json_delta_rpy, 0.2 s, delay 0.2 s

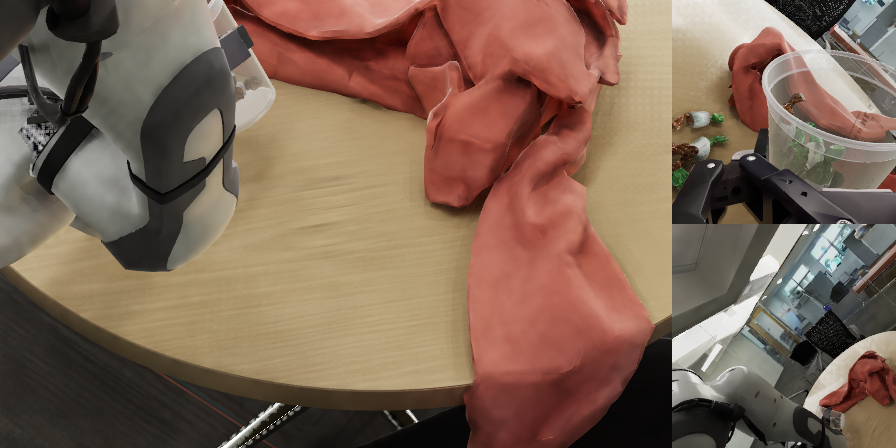R 569 276 114, 77 57 -28, 60 -52 61, 83. Camera 295 -461 768, 32 58 -75, 88 -47 1

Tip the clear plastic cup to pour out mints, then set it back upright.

{"arm": {"position": {"x": 11.2, "y": -12.3, "z": -4.8}, "rotation": {"roll": 5.7, "pitch": 5.2, "yaw": -2.3}}}
